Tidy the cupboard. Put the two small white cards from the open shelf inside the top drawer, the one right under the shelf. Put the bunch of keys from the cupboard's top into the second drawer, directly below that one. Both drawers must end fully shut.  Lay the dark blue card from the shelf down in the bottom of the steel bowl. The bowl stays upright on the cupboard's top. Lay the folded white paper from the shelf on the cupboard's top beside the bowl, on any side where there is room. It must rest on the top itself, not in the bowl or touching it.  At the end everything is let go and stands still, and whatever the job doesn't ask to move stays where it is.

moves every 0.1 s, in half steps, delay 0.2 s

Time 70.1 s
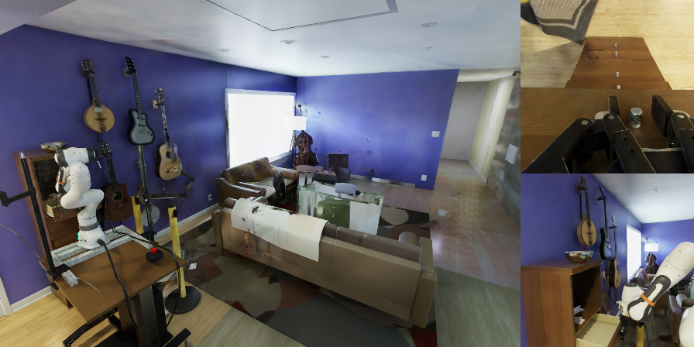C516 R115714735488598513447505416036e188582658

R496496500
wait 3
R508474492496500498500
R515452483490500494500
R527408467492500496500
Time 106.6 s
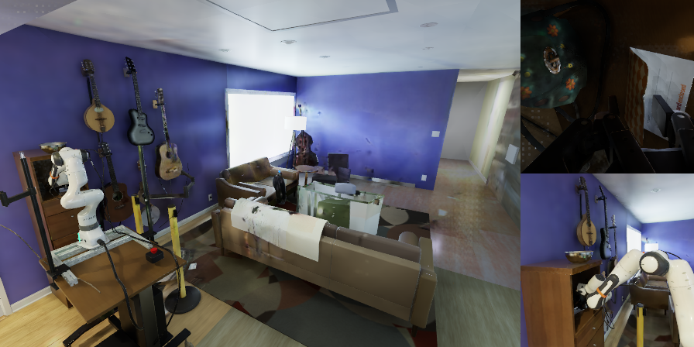C516 R042686796451573547545568442035e147592698

R482502513504502504477
R484502513504502504487
R488504508
R494504506
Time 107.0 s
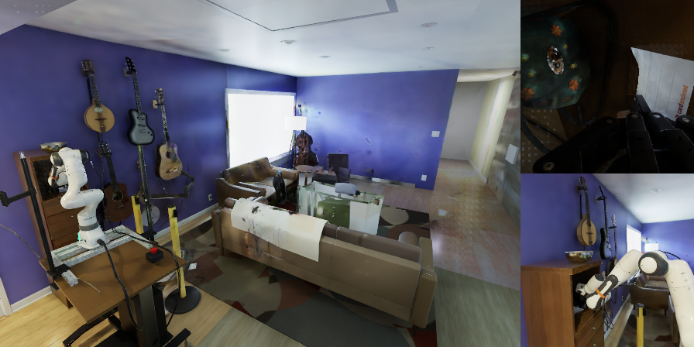C516 R041686797450572548544568442003e145593698

R498504502
hold
R504502498
R504502498
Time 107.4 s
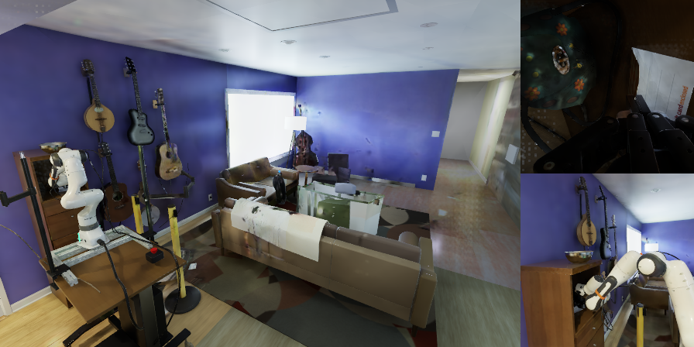C516 R039686799450571549543570443002e144594699

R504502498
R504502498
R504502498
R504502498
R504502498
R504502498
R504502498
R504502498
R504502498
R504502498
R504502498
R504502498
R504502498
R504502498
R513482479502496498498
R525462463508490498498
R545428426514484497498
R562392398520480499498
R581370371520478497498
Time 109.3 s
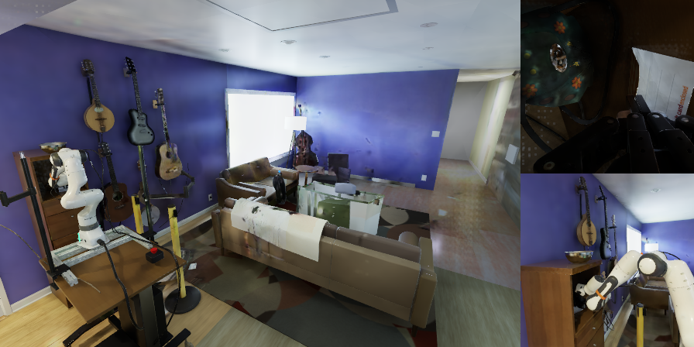C516 R041686797450571549545570444002e146592697

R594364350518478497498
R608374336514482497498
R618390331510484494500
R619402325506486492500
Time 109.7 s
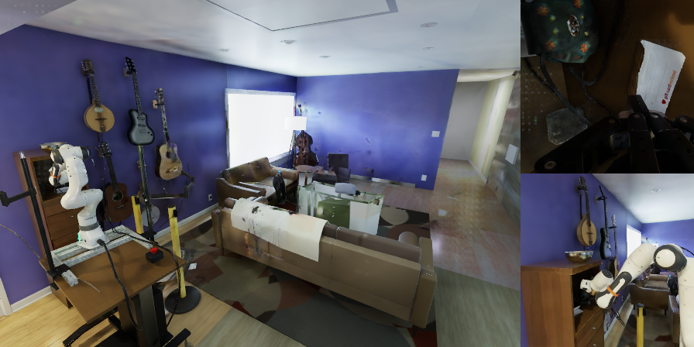C516 R049671781446568550552574456000e160585684

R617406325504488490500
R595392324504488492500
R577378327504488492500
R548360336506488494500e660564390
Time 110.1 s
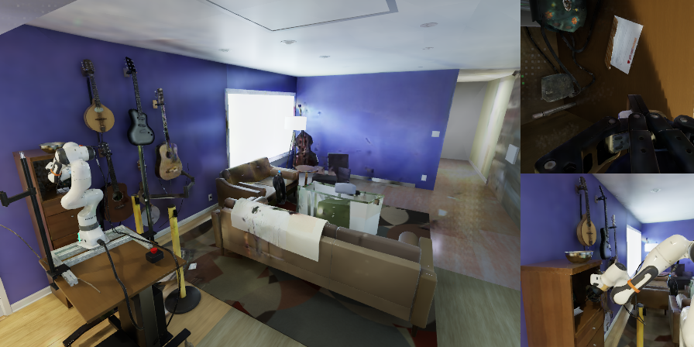C516 R064659758446569548557572461000e185582665

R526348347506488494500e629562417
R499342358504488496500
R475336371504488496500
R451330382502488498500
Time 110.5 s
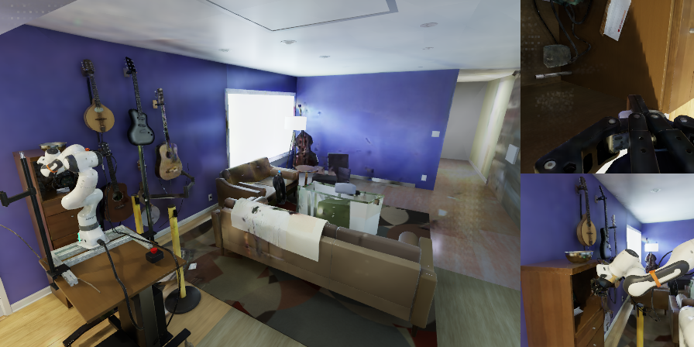C516 R071641735447571547563570466000e206588651

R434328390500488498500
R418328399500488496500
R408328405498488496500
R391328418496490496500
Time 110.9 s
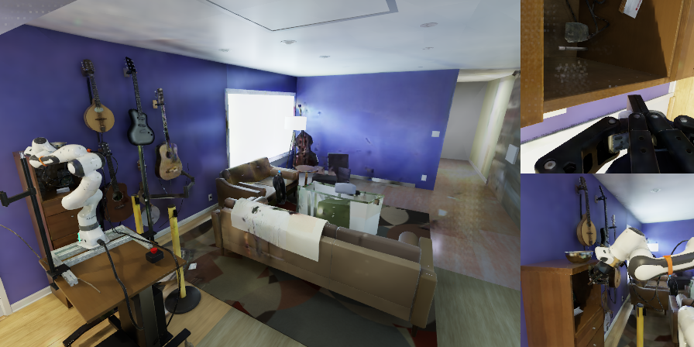C516 R067617718446570547566570471000e212592647

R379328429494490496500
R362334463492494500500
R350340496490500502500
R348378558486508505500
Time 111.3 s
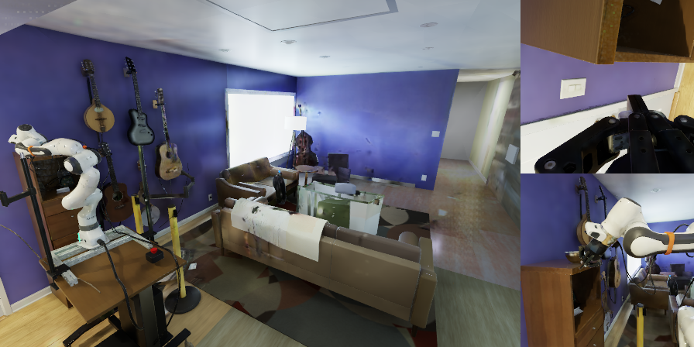C516 R057594708445570547567570475000e203587651

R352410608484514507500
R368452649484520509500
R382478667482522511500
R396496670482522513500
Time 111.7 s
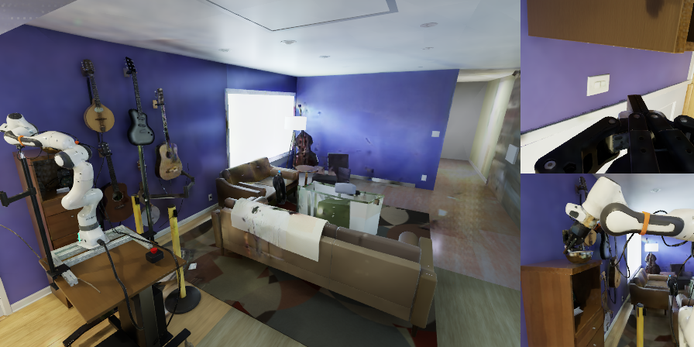C516 R039579716446570546564570467000e183582660

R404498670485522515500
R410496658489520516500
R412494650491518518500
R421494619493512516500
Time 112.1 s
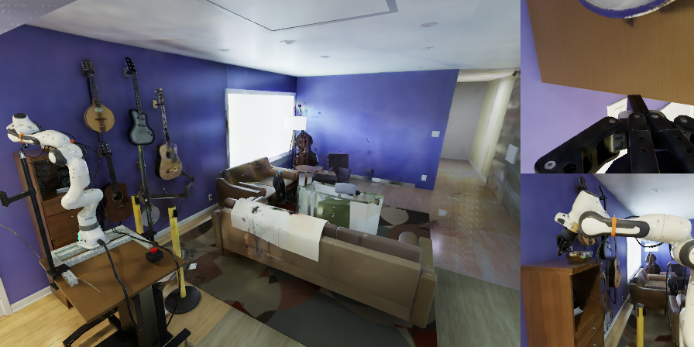C516 R028583743451573547555568452000e165582672

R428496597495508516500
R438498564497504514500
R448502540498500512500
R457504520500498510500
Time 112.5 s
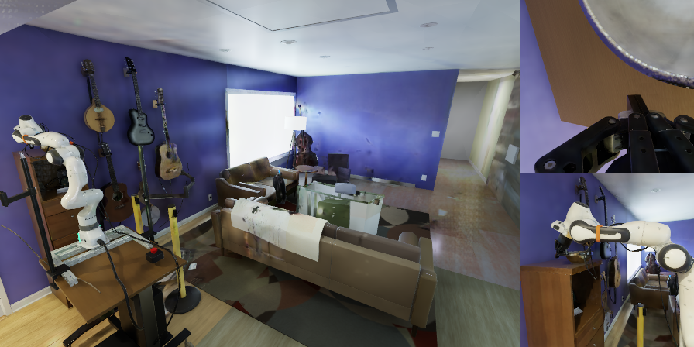C516 R021588762452573548548568444000e153585682

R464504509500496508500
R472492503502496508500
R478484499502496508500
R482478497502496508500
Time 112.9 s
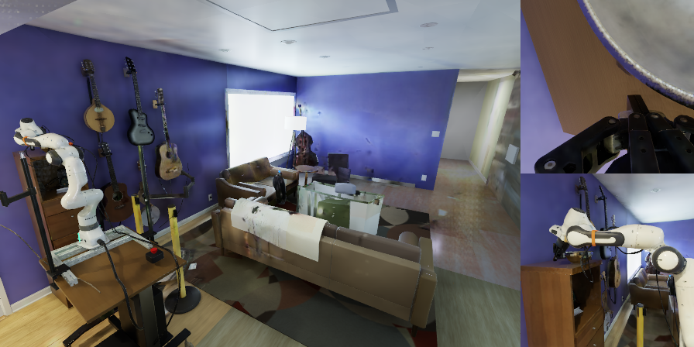C516 R017593767452573548546568442000e149587685

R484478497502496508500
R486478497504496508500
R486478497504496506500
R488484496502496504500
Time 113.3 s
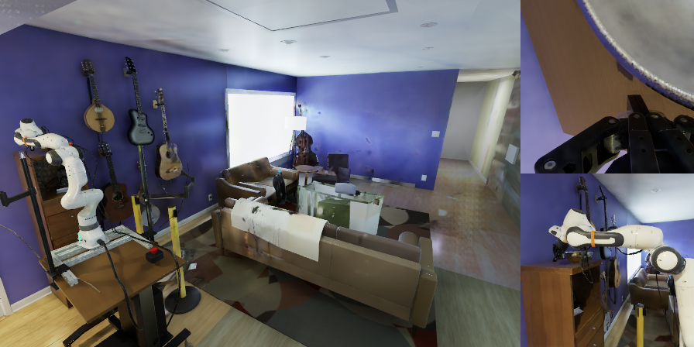C516 R016593767451573548545568442000e149587685

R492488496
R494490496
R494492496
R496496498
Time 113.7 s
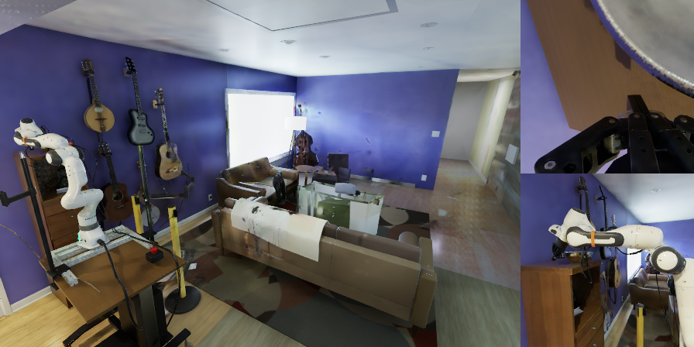C516 R015591767449571548544570443000e149587685

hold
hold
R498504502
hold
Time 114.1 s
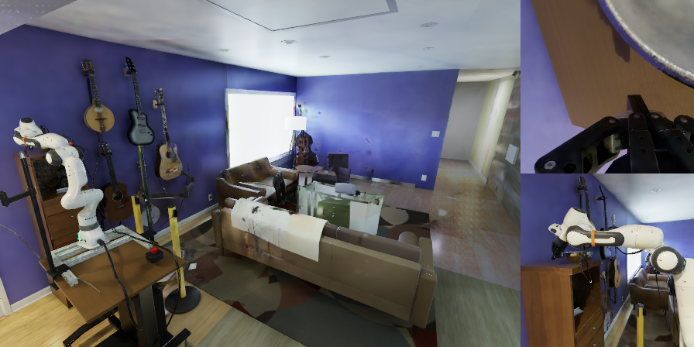C516 R014590766448571548544570444000e149587685

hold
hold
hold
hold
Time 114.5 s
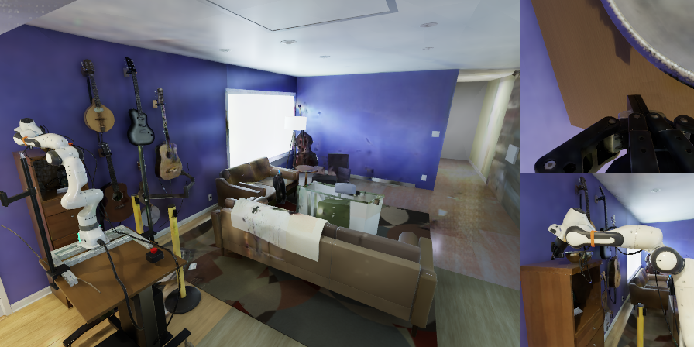C516 R014590767449571548545570444000e148588685

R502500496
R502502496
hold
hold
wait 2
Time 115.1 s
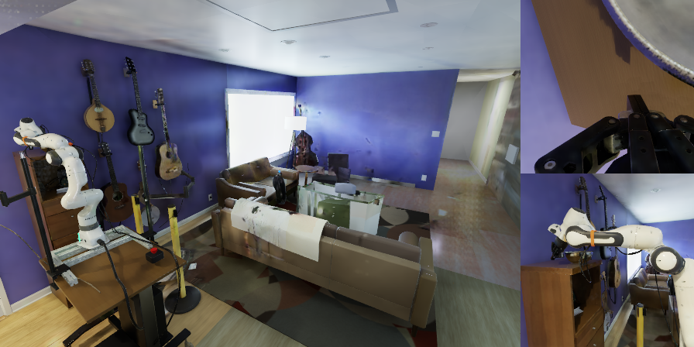C516 R014590766448571548545570444000e148588685

R517482485
R531462473
R566456443502498502500
R597456420506496502500
R632478395508494502540
R657498380512494504540
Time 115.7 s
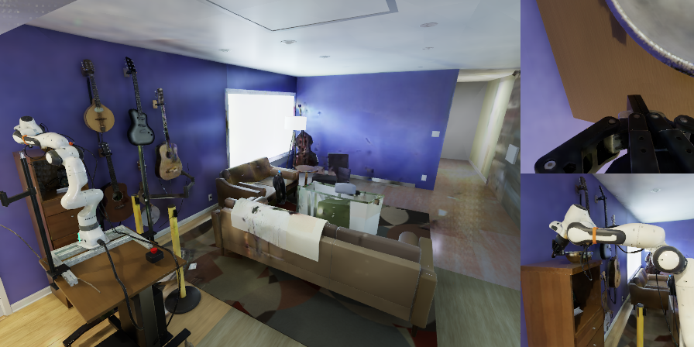C516 R017585763447571547545570445000e152586683

R673518375514494505537
R683532375514494507527
R688558385516492507518
R688576393516490509508
